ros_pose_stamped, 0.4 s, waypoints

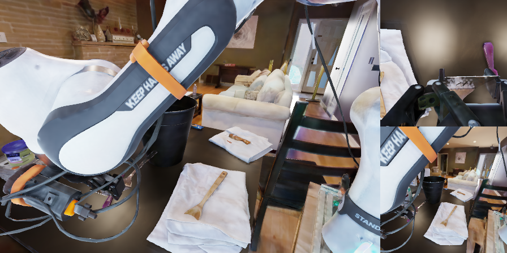R 532 330 144, 13 -36 -93, 96 28 2, 55. Camera 166 502 487, 53 -75 -40, -80 -59 4
pose: {position: {x: 0.5322, y: 0.3296, z: 0.1436}, orientation: {x: 0.592, y: 0.782, z: -0.106, w: 0.161}}
gripper: {position: 0.0546}

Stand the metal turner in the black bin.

pose: {position: {x: 0.5567, y: 0.3585, z: 0.2765}, orientation: {x: 0.588, y: 0.760, z: -0.083, w: 0.264}}
gripper: {position: 0.0149}
